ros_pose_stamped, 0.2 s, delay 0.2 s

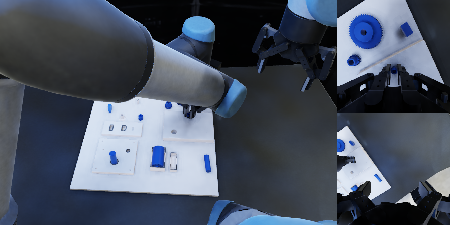R 326 -252 309, 0 -1 -100, -67 -74 1, 85. L 482 -104 44, 0 0 -100, -60 -80 0, 12. Camera -101 42 717, 65 -9 -75, -12 -99 2
right_pose: {position: {x: 0.3262, y: -0.2518, z: 0.3094}, orientation: {x: 0.932, y: -0.362, z: -0.001, w: 0.004}}
right_gripper: {position: 0.0849}
left_pose: {position: {x: 0.4821, y: -0.1044, z: 0.0442}, orientation: {x: -0.948, y: 0.318, z: 0.001, w: 0.001}}
left_gripper: {position: 0.0116}

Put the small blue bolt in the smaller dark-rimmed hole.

left_pose: {position: {x: 0.4833, y: -0.1054, z: 0.0626}, orientation: {x: -0.948, y: 0.318, z: 0.001, w: 0.001}}
left_gripper: {position: 0.0000}
